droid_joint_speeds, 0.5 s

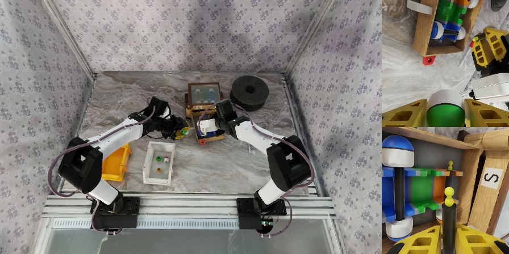R joints 27 93 56 -14 -1 -84, 369 -113 102, 55 29 -78, 74 27 62, 10. L joints -33 92 61 -22 34 -71, 289 17 150, 13 -73 -67, 42 -57 71, 29. Camera -138 -15 952, 49 1 -87, 1 -100 0

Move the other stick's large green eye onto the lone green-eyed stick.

[-0.10, -0.13, -0.69, 1.14, -0.13, -0.17, 1.00, -0.07, 0.25, -0.55, 1.59, -0.17, -0.60, 0.80]
